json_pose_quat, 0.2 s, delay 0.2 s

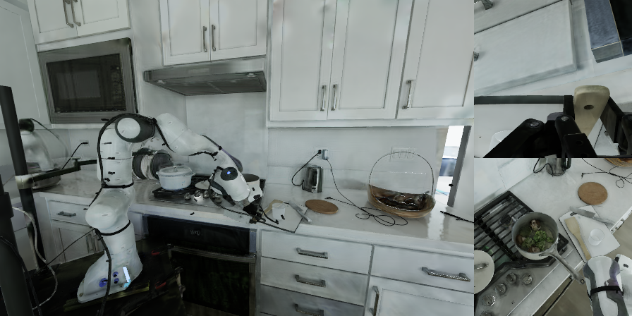R 577 -210 25, 55 16 -82, -30 95 -1, 25. Camera 55 -817 473, 55 82 -17, 83 -56 0
{"arm": {"position": [0.577, -0.210, 0.025], "rotation": [0.299, -0.146, 0.942, 0.039], "gripper": 0.025}}

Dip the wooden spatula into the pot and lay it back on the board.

{"arm": {"position": [0.571, -0.207, 0.061], "rotation": [0.299, -0.142, 0.943, 0.046], "gripper": 0.000}}
